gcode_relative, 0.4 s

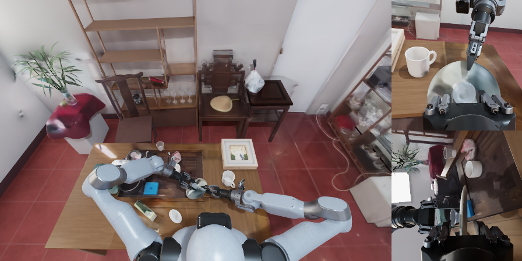R 375 13 189, 35 86 -37, -17 -33 -93, 44. L 394 65 183, -21 -78 -59, -98 13 18, 42. Camera -55 37 1254, 65 2 -76, 1 -100 -2

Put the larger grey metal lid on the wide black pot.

T1 G91 G1 X1.5 Y-0.1 Z1.3 A0.2 B0.0 C-0.1 S46.1
T2 G91 G1 X12.2 Y14.1 Z-2.7 A1.1 B-0.4 C2.5 S27.8
